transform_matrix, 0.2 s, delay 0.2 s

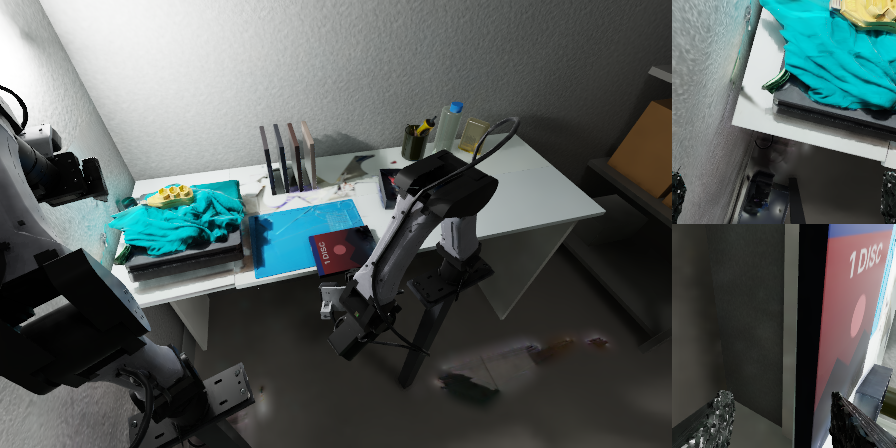R 97 -94 18, 80 -22 -55, 53 -15 83, 47. L 275 357 314, 48 1 -88, 1 -100 -1, 94. Camera -275 158 669, 62 -33 -72, -47 -88 0
right matrix: 0.271 0.533 0.802 0.097 0.962 -0.153 -0.224 -0.094 0.003 0.832 -0.554 0.018; gripper: 0.047
left matrix: 0.878 0.009 0.479 0.275 0.005 -1.000 0.010 0.357 0.479 -0.006 -0.878 0.314; gripper: 0.094

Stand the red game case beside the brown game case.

right matrix: 0.235 0.491 0.839 0.110 0.972 -0.116 -0.204 -0.090 -0.003 0.863 -0.505 0.020; gripper: 0.048
